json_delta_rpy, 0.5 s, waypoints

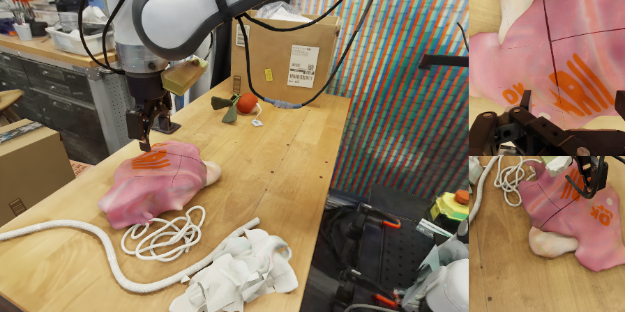R 692 173 127, 3 -2 -100, -29 96 -3, 84. Camera 291 539 447, 39 -72 -57, -87 -50 4

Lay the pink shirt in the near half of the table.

{"arm": {"position": {"x": 14.3, "y": -14.4, "z": -0.7}, "rotation": {"roll": 1.4, "pitch": 1.7, "yaw": 2.2}, "grip": 1.00}}
